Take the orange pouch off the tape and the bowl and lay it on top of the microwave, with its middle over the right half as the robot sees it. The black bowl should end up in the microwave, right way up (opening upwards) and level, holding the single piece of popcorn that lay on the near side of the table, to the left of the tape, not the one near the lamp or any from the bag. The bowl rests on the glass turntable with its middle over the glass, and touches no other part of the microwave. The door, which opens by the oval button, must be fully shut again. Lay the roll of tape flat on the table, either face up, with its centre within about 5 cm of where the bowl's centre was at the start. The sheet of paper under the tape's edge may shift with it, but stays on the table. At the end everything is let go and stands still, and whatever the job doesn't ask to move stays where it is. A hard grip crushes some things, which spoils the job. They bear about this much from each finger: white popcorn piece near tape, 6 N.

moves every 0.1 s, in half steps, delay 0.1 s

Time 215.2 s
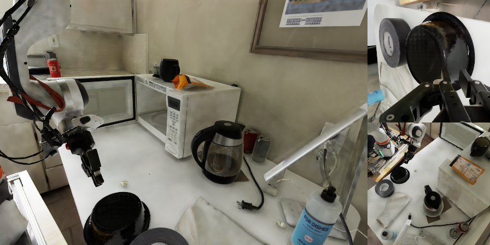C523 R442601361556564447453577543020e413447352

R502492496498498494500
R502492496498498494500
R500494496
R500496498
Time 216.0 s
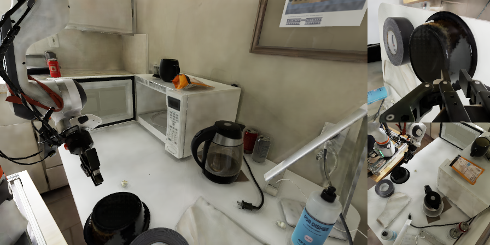C523 R442600361558561447455579542020e413448353

hold
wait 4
R500526502
R500550504500502502500
R505570508
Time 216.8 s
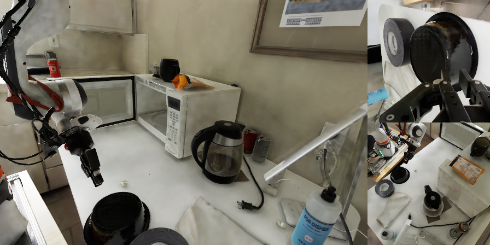C523 R443600360558561447455579542020e413448353

R509582511
R513578507
R512570503
R514552499
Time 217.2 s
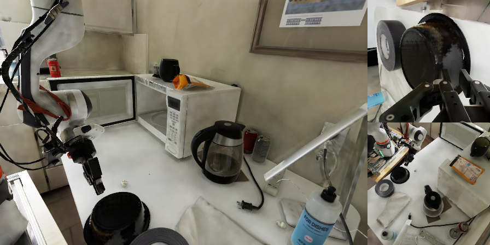C523 R444609359557560444456580541020e419454362

R516538499
R518526497
R520518497506498502500
R518514497506498504500
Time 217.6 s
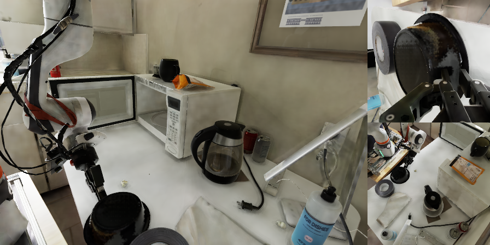C523 R445613357557559444457580541020e422458366

R516512497506498504500
R514512497506496504500
R514510495506496506500
R512504493506496506500
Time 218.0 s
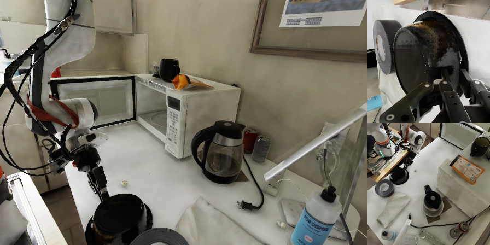C523 R448613356558559444458581541020e423458366

R511496489506498506500
R513486487504498506510
R517476483504498506510
R521466481504498506517
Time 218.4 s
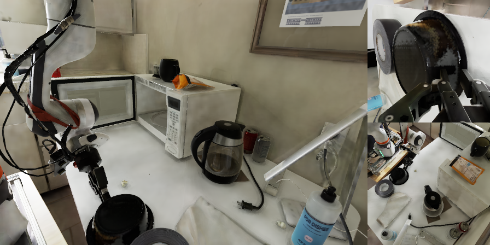C523 R449613356558559444458581541027e423458366

R523460478504496506510
R525456478504496506516
R524454476504496506509
R526454474500496504514
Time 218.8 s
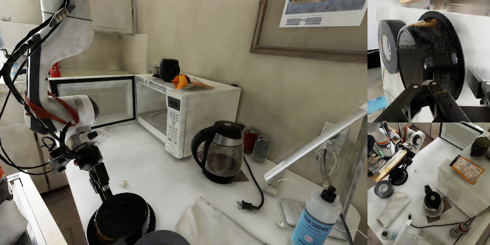C523 R451609354558559444459581542046e422455362

R526454472498496502507
R530456470492496497500
R532456466487496491500
R530462466483496487492
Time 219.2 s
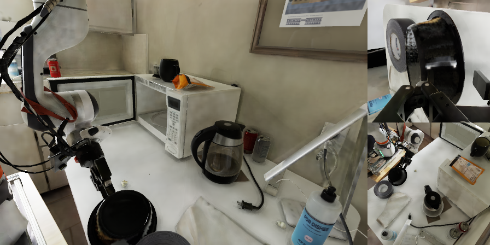C523 R454605352559558444459582541057e420451357

R524470470481498487492
R520478475481498487494
R513488483487498491460
R507498489492498497460
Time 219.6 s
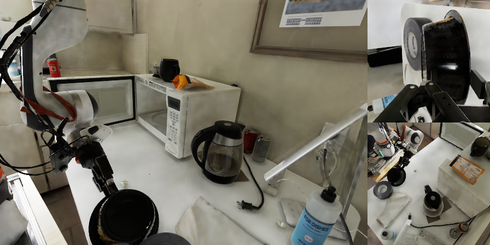C523 R458599348564548440466588534048e419451357

R504502494496500498460
R502504494498502500462
R502506494498502500472
R499508492498502502483
